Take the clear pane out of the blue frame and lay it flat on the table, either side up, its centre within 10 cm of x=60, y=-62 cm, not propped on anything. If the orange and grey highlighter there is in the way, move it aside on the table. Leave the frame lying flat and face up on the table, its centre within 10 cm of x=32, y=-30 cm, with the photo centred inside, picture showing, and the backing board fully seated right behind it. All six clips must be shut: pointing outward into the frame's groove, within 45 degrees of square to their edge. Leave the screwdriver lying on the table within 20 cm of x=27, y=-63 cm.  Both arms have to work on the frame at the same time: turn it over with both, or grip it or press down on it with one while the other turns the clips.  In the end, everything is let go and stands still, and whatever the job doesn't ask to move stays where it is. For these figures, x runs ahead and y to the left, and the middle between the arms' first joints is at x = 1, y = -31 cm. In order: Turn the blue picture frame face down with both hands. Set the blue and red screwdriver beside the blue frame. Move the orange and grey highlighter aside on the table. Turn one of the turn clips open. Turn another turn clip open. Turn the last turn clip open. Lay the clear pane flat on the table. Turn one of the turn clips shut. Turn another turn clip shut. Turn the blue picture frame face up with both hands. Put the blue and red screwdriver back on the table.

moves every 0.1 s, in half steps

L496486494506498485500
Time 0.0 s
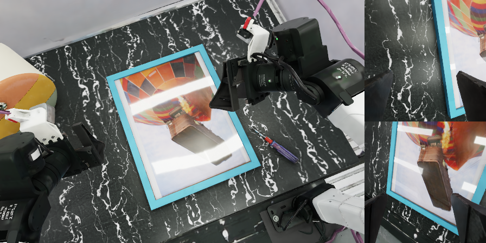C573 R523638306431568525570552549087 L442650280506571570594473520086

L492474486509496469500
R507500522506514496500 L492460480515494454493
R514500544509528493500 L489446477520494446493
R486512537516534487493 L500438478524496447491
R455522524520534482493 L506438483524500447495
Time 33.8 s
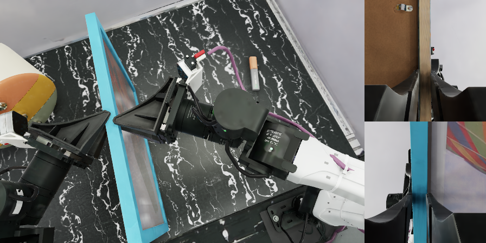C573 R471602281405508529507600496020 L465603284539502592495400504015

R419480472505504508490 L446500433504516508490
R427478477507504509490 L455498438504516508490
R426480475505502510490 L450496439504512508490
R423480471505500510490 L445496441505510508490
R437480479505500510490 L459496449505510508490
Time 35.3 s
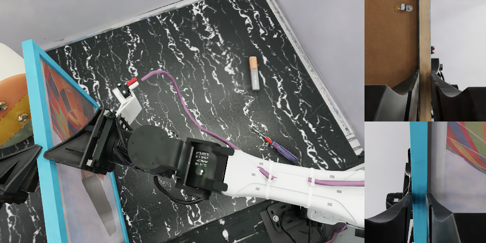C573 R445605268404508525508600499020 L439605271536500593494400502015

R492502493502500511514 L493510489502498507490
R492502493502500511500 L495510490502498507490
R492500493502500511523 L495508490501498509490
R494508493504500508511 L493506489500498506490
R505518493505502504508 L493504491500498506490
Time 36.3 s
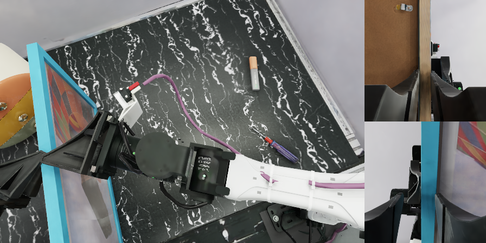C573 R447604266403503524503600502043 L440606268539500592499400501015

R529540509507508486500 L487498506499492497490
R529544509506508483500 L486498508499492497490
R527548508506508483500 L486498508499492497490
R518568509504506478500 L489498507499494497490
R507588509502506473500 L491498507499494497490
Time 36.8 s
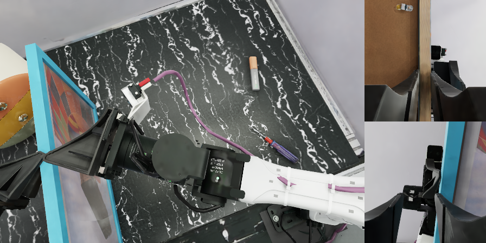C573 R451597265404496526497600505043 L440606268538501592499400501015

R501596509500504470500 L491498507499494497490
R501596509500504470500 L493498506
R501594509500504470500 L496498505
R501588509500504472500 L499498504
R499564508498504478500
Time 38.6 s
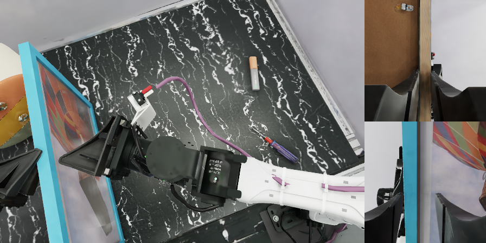C573 R451609266404510528511599505043 L438606269535501594498400501015

R500494500
R500494500
R500494500
R501494498
R500494500
R528506500507504492500
R556518499514508484500
R573526499518508479500
R588524505528512472500
R593520509533514468500
R593534513537514458500
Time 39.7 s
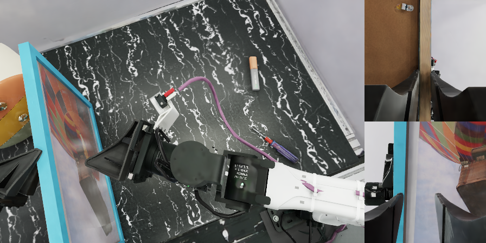C573 R461612266407515532521597513043 L438606269535501594498400502015

R598548513537514452500
R596556512535512447500
R598564511534512444500
R598566511532510444500
R600568512532508444500
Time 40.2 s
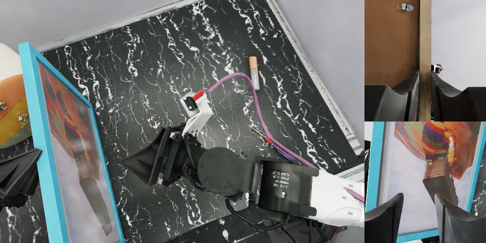C573 R476617268414529542543586529043 L438606269535501594498400502015

R603566511530506443500
R603564511527504444500
R603562509525502443500
R603562509523502445500
R603562509521500444500
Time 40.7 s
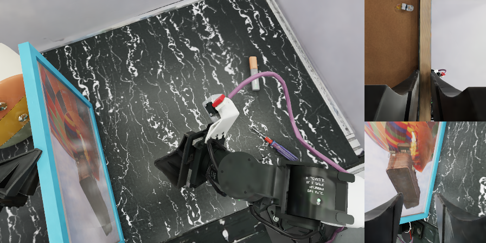C573 R493624269425544548564565541043 L438606269535501594498400502015

R605560510521500444500
R605558510518498445500
R607556512516496446500
R605554511515494448500
R604554513513494447500
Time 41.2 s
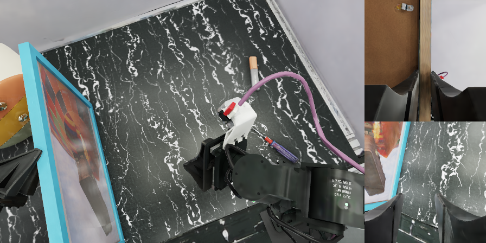C573 R506630269434556550575546548043 L438606269535501594498400502015

R604554513511492448500
R605556511509490448500
R605556510506488449500
R603556504503484452500
R602556502499482452500
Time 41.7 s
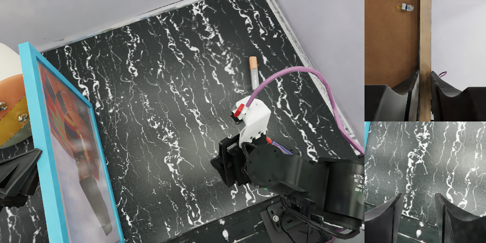C573 R522636273447568551581523554043 L438606269535501594498400502015

R599554499498480454500
R598554496495478456500
R596554493495476457500
R596554493492474459500
R595552493491472460500
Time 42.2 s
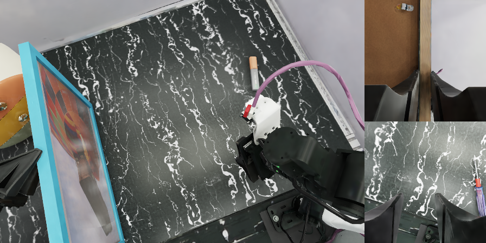C573 R536643275457578546579508561043 L438606269535501594498400502015

R593552492491470462500
R592552489490468464500
R590550489489466468500
R588548488488464470500
R585548489486464474500
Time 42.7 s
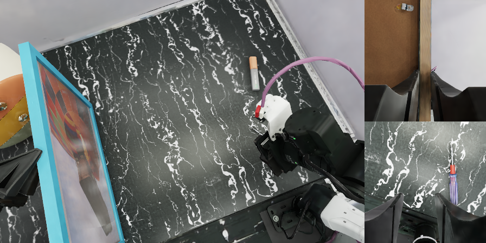C573 R551650278465585539572497569043 L438606269535501594498400502015

R584548487486462475500
R581546490485462477500
R578544491486462480500
R575544500491464484500
R571546510493468489500
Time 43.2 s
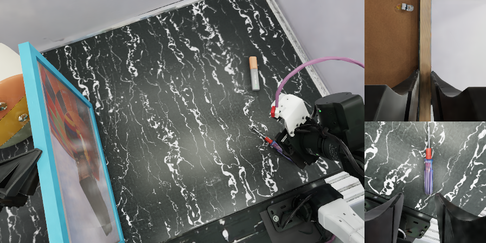C573 R565655282471589535564491576043 L438606269535501594498400502015

R564560511490480492500
R552566509489490496500
R538564508492496499500
R521554495493496502500
R507542486492496504500
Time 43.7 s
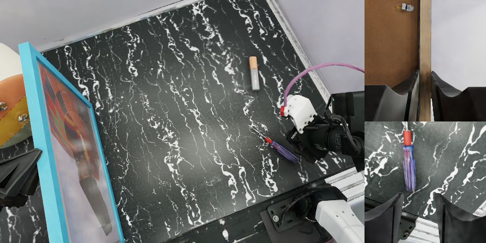C573 R578667285476592530563491577043 L438606269535501594498400502015

R498538478490496505500
R495532474487498506500
R497530473487498506500
R497526473487500506500
R497526473485500505500
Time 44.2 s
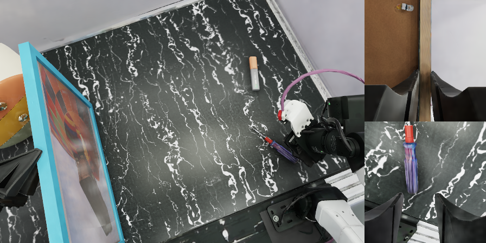C573 R578671284476593528562493578043 L438606269535501594498400502015

R495524473485500505500
R495524473485500505500
R495522473487500506500
R496516475490500505500
R495512479492500505500
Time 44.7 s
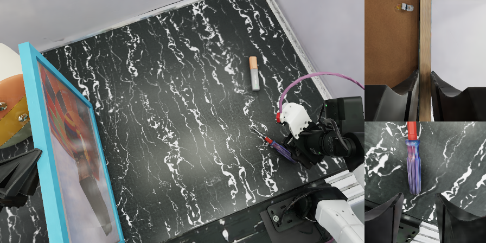C573 R578674282476594525563496578043 L438606269535501594498400502015

R494508481492498505500
R494508481492498505500
R495508479492498505500
R495508479492500505500
R496506482492500504500
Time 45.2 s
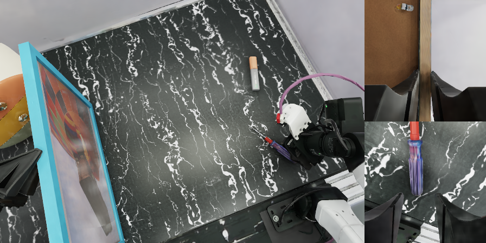C573 R578675281474594524563498578043 L438606269535501594498400502015

R497502486493500502500
R498500489
R500500494
hold
hold
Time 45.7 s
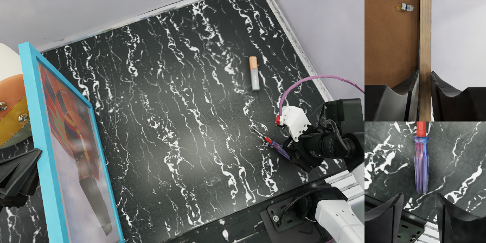C573 R578675280474594521563500578043 L438606269535501594498400502015

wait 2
R493508523508502501500
R490518539513504500500
R490520545515506501500
R487528536511502500500
R488528526507500498500
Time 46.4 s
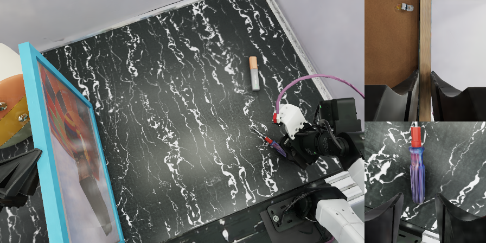C573 R576679282473593523563499578043 L438606269535501594498400502015

R487528517503498499500
R494520515
R500516513
R500516511505504498500
R500518506
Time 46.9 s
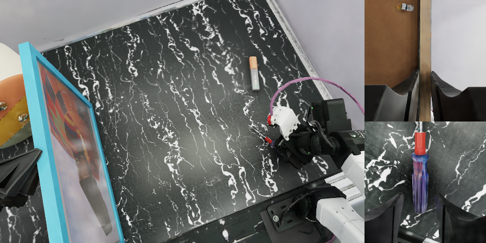C573 R575683282472594519561502579043 L438606269535501594498400502015

R500516506503502497500
R502514507
R504512508503502497500
R504512506
R504508508
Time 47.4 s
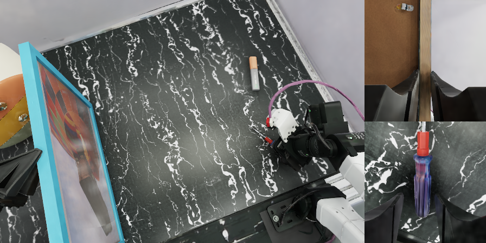C573 R575685281472594519561502579043 L438606269535501594498400502015

R503506510
R503504510503502497486
R503504510503502497486
R503504510503502497460
R502502511503502497469
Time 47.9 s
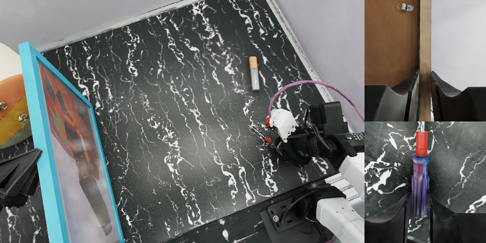C573 R575686281472594520561502579022 L438606269535501594498400502015

R503502510503502497479
R504502508503502497479
R504502506503502497479
R502502505
R502502505
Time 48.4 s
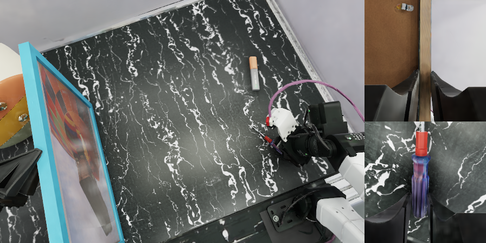C573 R575686282473594520562501578022 L438606269535501594498400502015

R503502503
R503502503
R504502501
R501476503
R499448502
R470432500501506498490
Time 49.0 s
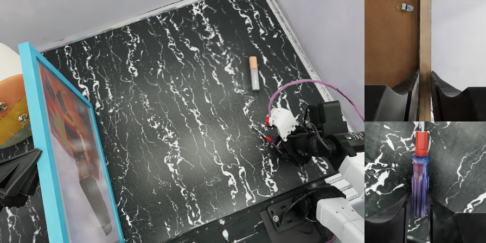C573 R575684282474594520562500578022 L438606269535501594498400502015

R439416498500510500490
R422434497499514502490
R427456490495524502490
R438476490493530502490
R437480496496530500490
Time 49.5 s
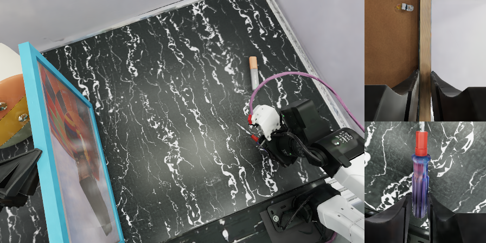C573 R562677280475595520563500578022 L438606269535501594498400502015

R424476508501530503490
R411474516505532504490
R402470521509532505490
R398470522508532507490
R397468523510534508490
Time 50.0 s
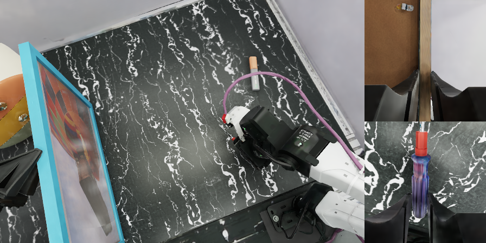C573 R546678278481596519570500571022 L438606269535501594498400502015

R396470521510532508490
R395472518510532508490
R395472518508532507490
R397472519508530507490
R395472518508530507490
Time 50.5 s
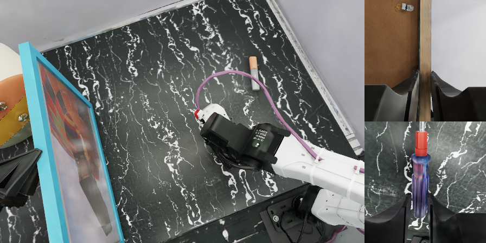C573 R528677278484596523579498561022 L438606269535501594498400502015

R396472516508528507490
R398472515506528507490
R399474513506528507490
R404474511505528504490
R410476507504526501490
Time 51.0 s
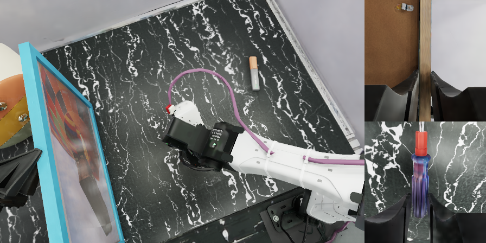C573 R507676279484595527586500551022 L438606269535501594498400502015

R412476506504526500490
R417478505503524497490
R419480504503524497490
R437504504503522497490
R454528504504520495490
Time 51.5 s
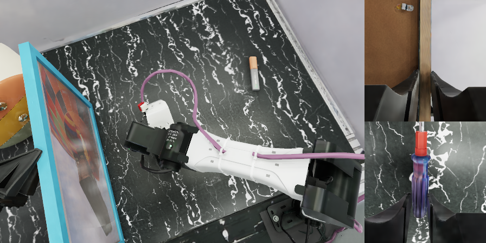C573 R490678279486595529591501542022 L438606269535501594498400502015

R479536505504514495490
R488528508503510497490
R489512513506508502490
R491504514507506505490
R496508511506504500490
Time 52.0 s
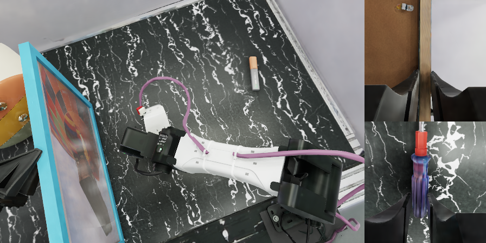C573 R487684278488595529592500538022 L438606269535501594498400502015

R503512510505504498490
R505510508505502498490
R505506508
R505502508
R506500507
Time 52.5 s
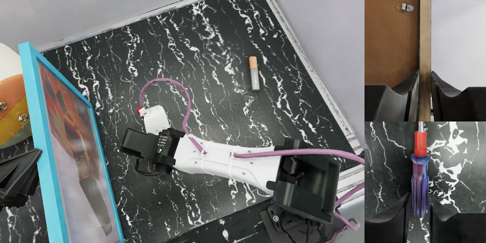C573 R487686279488595530593500538022 L438606269535501594498400502015

R509500505503502497514
R509500505
R509500505502502494515
R505496504
R503492503501502496508
